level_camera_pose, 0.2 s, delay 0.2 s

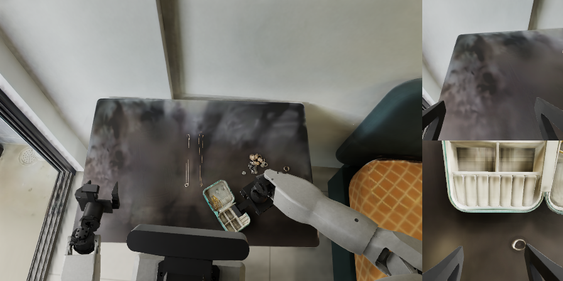R 165 1213 337, -11 99 -6, -58 -1 81, 58. L -353 1116 376, 5 34 94, 100 4 -7, 89. Camera 1276, 1 90 44, 100 -1 0
R541803334489599494442499581058 L412779344505534594600504493089

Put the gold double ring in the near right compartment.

R553803346490599494442499582057
